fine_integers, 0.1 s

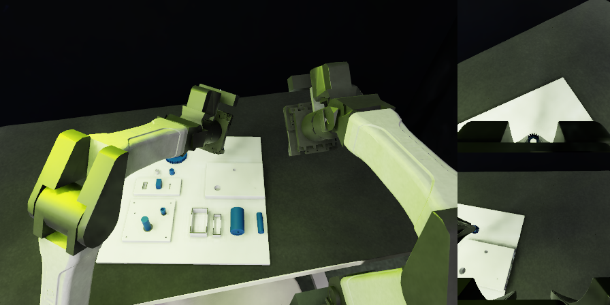R 316 -250 157, 63 2 -78, 1 -100 -2, 47. L 448 -84 65, 61 -45 -65, -60 -80 0, 13. Camera -115 1 703, 64 -13 -76, -19 -98 0
31644,-25039,15688,-29395,-39,-10437,4652,44750,-8414,6464,25057,-8381,11466,1268

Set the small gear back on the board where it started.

31642,-25038,15710,-29395,-39,-10438,4640,44581,-8139,4167,25272,-8327,11251,0
